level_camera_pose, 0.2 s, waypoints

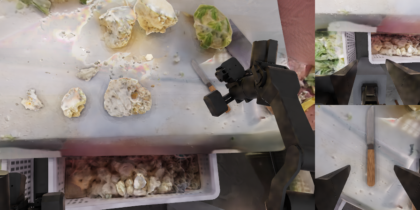R 299 727 225, -12 97 19, 84 0 55, 86. L -200 666 -61, -2 97 25, 100 0 6, 56. Camera 779, 14 96 24, 99 -14 0
R575682306488597519584500555086 L450666235498597525600500506056

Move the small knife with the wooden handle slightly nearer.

R575682306487597519584500555079 L450666235499597525600500506056
